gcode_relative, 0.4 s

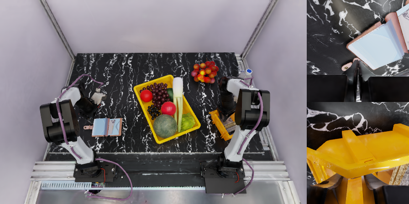R 270 -360 25, -21 -35 -91, -88 -34 33, 20. L 253 358 36, 2 -19 -98, -53 -83 15, 0. Camera -172 14 963, 50 1 -86, 0 -100 -1

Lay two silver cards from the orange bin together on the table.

T1 G91 G1 X-9.3 Y-3.3 Z4.0 A0.0 B0.0 C0.0 S12.5
